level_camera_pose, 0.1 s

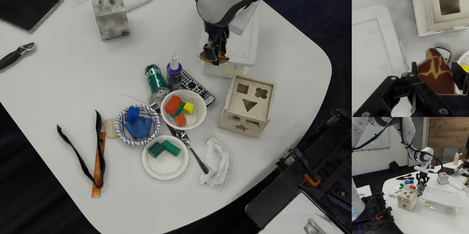R 141 732 586, 20 97 -16, -46 -5 -89, 51. Camera 918, 0 89 45, 100 0 0
R535683397520597484454495411051

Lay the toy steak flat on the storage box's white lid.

R538685408522596484458494409012
